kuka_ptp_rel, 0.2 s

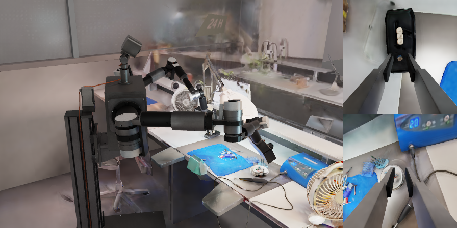R joints 6 64 -15 -80 79 44 54, 734 -183 106, 52 33 -79, 21 -94 -25, 16. L joints -16 54 31 -114 -76 70 -109, 585 339 39, 25 15 -96, 48 -88 -1, 22. Torso joints 492. Base. Camera 52 -1515 861, 14 93 -34, 99 -15 0

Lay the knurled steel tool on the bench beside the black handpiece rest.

R: GRIP(16.3)
L: PTP_REL {A1 -1.34, A2 -0.31, A3 -0.64, A4 -0.30, A5 -1.65, A6 1.13, A7 0.64}
L: GRIP(21.6)
